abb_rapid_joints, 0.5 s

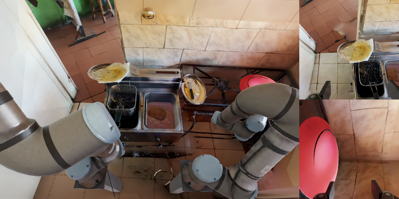R joints -118 -116 -138 61 81 -88, 424 -720 1087, 77 -60 -21, 17 -13 98, 61. L joints -56 -79 -49 -117 74 33, 413 324 1571, 48 -1 -88, -3 -100 -1, 87. Camera -145 -25 1835, 56 0 -83, 2 -100 1
T_ROB_R: MoveAbsJ [-118.2,-116.2,-137.5,61.3,80.5,-88.3], vmax, fine, tool0;
T_ROB_R: g_MoveTo 60.6;
T_ROB_L: MoveAbsJ [-55.7,-79.0,-49.4,-117.5,74.1,32.6], vmax, fine, tool0;
T_ROB_L: g_MoveTo 87.1;

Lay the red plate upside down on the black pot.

Stop;
